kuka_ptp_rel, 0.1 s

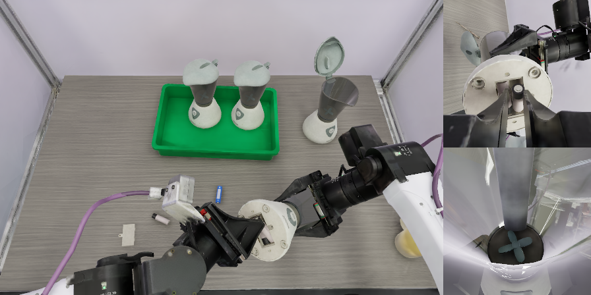R joints 11 80 77 -84 -44 72, 189 -125 248, -10 69 -71, -88 -40 -26, 62. L joints -78 67 65 -16 -38 -71, 153 -49 326, 75 -61 -25, -15 -52 84, 13. Camera -3 7 850, 50 -1 -86, -1 -100 1

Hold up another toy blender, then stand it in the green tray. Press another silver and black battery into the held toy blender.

R: PTP_REL {A1 -0.01, A2 -0.14, A3 -0.06, A4 -0.05, A5 -0.01, A6 0.01}
R: GRIP(21.8)
L: PTP_REL {A1 0.74, A2 -0.13, A3 -0.27, A4 -0.31, A5 2.09, A6 -0.15}
L: GRIP(0.0)
